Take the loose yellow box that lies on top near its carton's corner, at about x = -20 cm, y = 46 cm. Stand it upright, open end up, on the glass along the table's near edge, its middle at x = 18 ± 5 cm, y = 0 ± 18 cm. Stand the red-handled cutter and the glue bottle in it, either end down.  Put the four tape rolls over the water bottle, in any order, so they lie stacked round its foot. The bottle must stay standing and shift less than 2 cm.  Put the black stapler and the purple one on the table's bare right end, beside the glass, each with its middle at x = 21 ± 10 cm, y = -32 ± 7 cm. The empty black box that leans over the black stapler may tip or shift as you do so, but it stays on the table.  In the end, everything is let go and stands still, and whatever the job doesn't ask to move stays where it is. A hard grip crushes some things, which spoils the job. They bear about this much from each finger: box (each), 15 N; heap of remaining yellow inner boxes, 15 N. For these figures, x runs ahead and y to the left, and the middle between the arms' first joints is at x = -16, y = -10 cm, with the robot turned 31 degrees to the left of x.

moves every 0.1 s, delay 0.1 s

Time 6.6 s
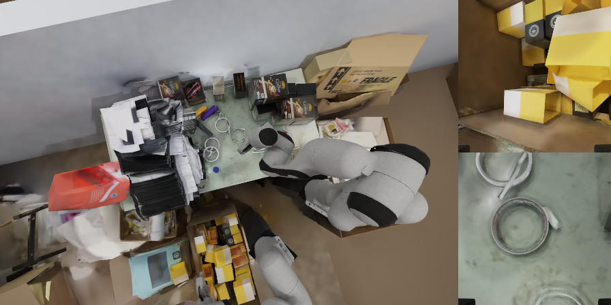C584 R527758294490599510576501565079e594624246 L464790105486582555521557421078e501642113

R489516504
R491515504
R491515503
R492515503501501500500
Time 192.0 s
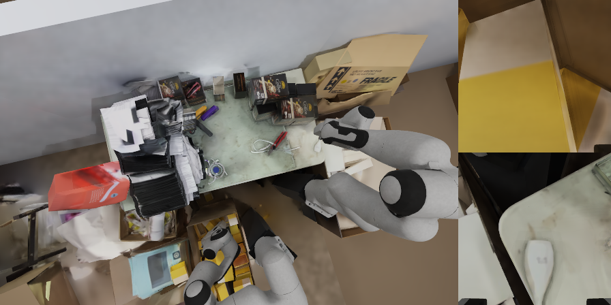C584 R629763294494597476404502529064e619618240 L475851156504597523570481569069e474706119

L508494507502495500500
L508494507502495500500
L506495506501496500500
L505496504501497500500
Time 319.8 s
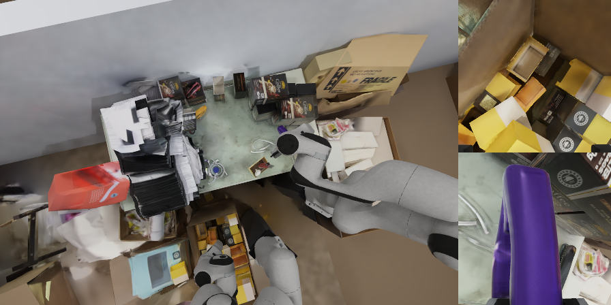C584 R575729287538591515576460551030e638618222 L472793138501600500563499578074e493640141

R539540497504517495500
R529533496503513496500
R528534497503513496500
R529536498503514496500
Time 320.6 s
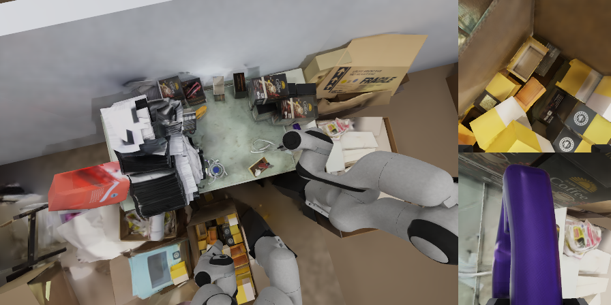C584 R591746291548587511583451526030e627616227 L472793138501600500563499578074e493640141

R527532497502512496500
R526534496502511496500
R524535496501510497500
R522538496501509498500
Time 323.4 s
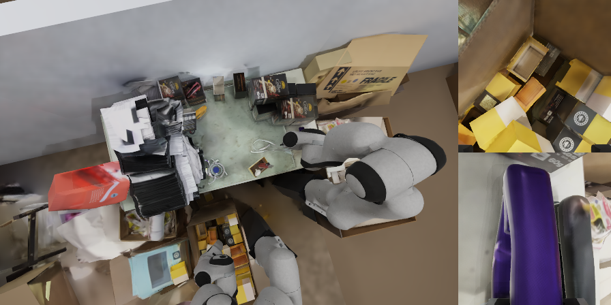C584 R605776292554584505584446509030e601625255 L472793138501600500563499578074e493640141

R499499498
hold
hold
hold
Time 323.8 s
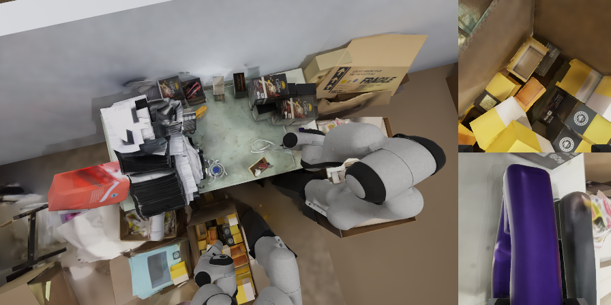C584 R605776291554584505584446510030e600625255 L472793138501600500563499578074e493640141

hold
hold
R500499500500500500535
R500499500500500500535
R500499500500500500524
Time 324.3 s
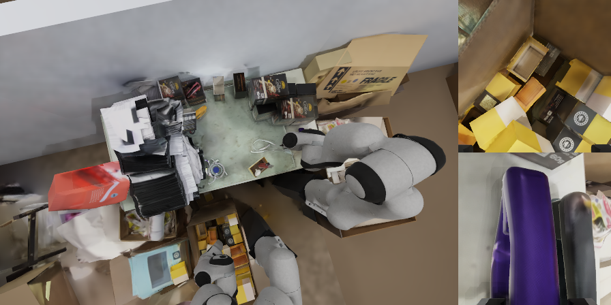C584 R605776291554584505584446510061e600625255 L472793138501600500563499578074e493640141

hold
hold
hold
hold
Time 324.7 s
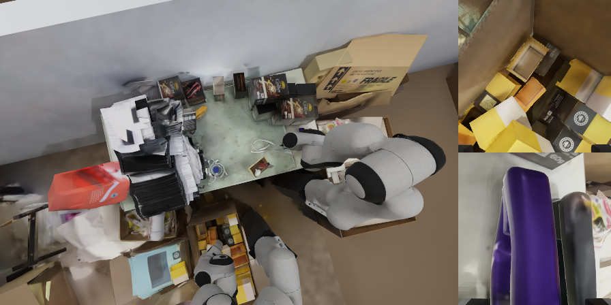C584 R605776291554584505584446510062e601625255 L472793138501600500563499578074e493640141

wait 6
R498490499
R495480499
R492470499
R489464498
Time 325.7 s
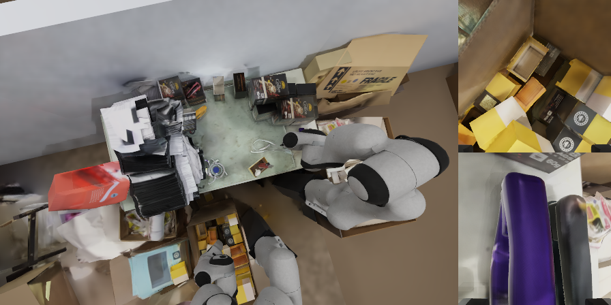C584 R604774292554584506584446509062e602624253 L472793138501600500563499578074e493640141

R487459497
R487457497
R484449499
R482441501
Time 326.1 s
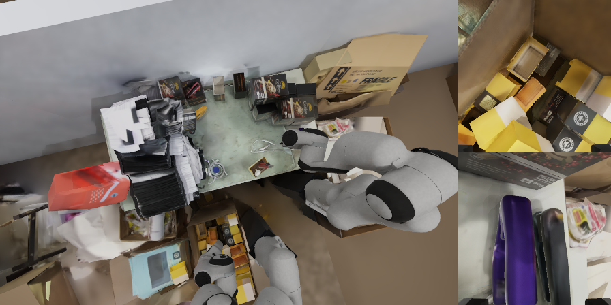C584 R600762293554584506583445508062e612619241 L472793138501600500563499578074e493640141

R482443502
R483446502
R488463501
R493479500
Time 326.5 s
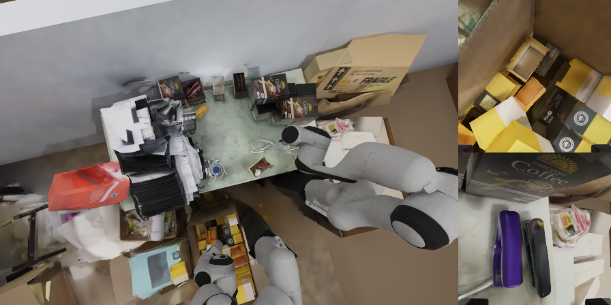C584 R596747294554584507584446508062e621616231 L472793138501600500563499578074e493640141

R496492499
R497498498
R497500498
R497500498
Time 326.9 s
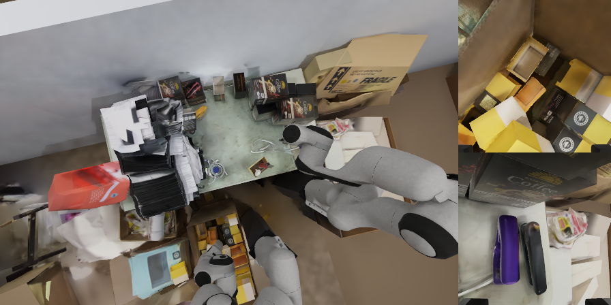C584 R596745294553584507584447509062e624616228 L472793138501600500563499578074e493640141

R497500499
R498500501
R498500503
R499500504
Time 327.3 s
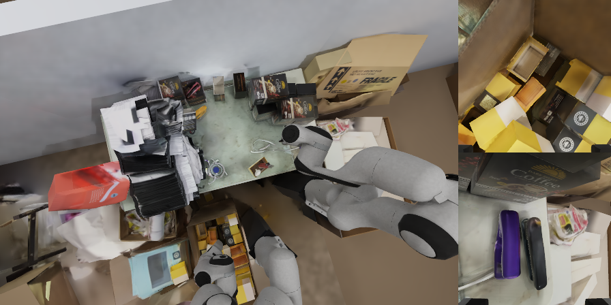C584 R595745293553584506584446510062e624616228 L472793138501600500563499578074e493640141

R500501503
R500502502
R501502501
hold
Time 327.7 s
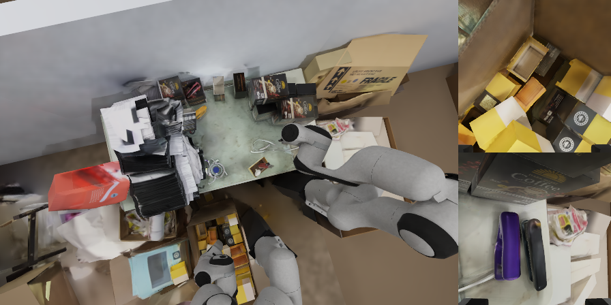C584 R595745294554584505583446510062e623616228 L472793138501600500563499578074e493640141

hold
hold
hold
hold
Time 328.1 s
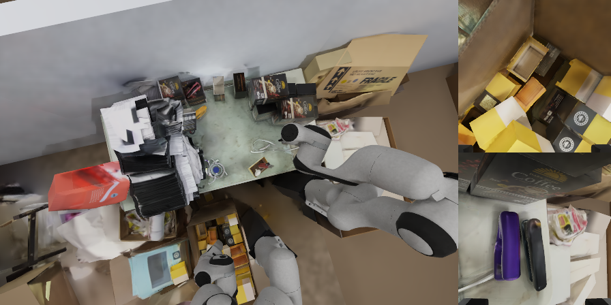C584 R595745294554584505583446510062e623616229 L472793138501600500563499578074e493640141

hold
hold
hold
hold
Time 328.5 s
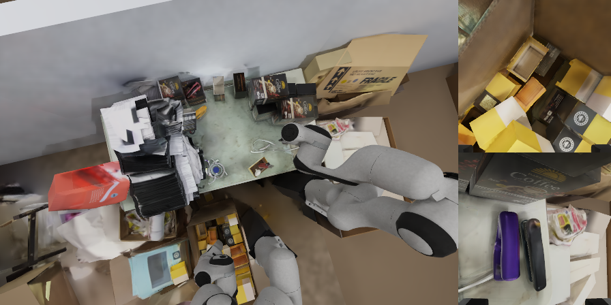C584 R595745294554584505583446510062e623616229 L472793138501600500563499578074e493640141

hold
hold
hold
hold
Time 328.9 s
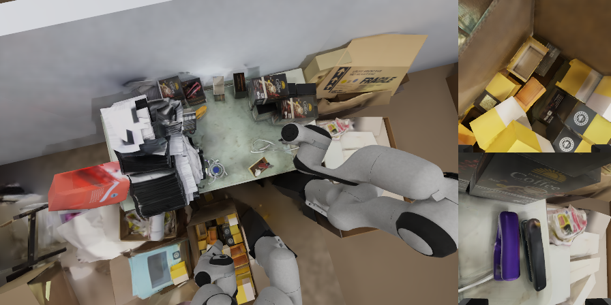C584 R595745294554584505583446510062e623616229 L472793138501600500563499578074e493640141

hold
hold
hold
hold
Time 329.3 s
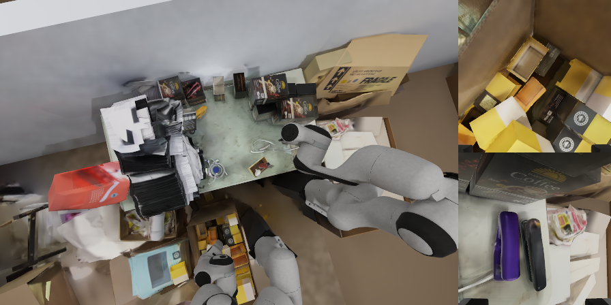C584 R595745294554584505583446510062e623616229 L472793138501600500563499578074e493640141

done
